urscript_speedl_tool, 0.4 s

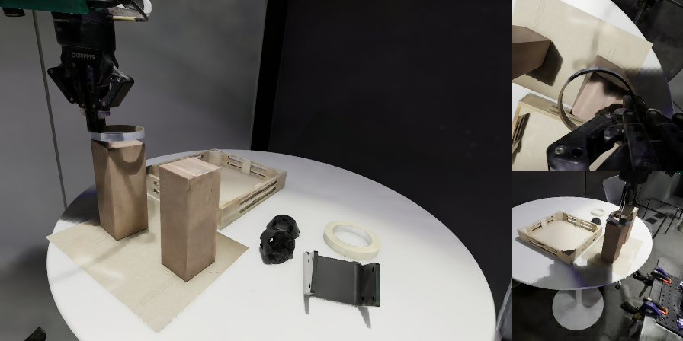R -251 112 420, 0 100 -2, -99 1 16, 3. Camera 313, 4 36 93, 99 -12 0

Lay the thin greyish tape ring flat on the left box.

speedl(in_tool([-0.001, 0.000, -0.001, 0.00, 0.00, 0.00]), a=5)
rq_move(254)
